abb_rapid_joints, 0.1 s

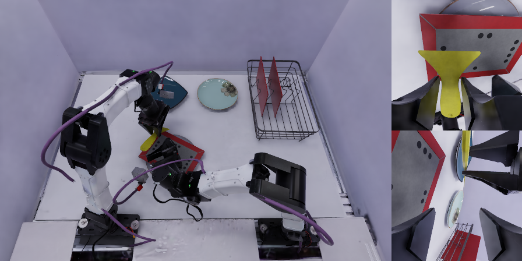R joints 76 112 62 21 44 -68, 245 115 118, 82 45 -36, 32 17 93, 60. L joints -18 110 92 -68 12 3, 320 172 108, 0 -22 -98, -36 -91 21, 29. Camera -129 14 855, 52 1 -85, 3 -100 1
T_ROB_R: MoveAbsJ [75.9,111.9,61.5,20.7,43.9,-68.1], vmax, fine, tool0;
T_ROB_R: g_MoveTo 60.2;
T_ROB_L: MoveAbsJ [-18.0,110.3,92.1,-67.6,12.4,3.4], vmax, fine, tool0;
T_ROB_L: g_MoveTo 29.3;

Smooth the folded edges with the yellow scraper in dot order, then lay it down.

T_ROB_R: g_MoveTo 60.4;
T_ROB_L: MoveAbsJ [-22.1,113.7,95.0,-69.4,14.9,-7.6], vmax, fine, tool0;
T_ROB_L: g_MoveTo 0.0;
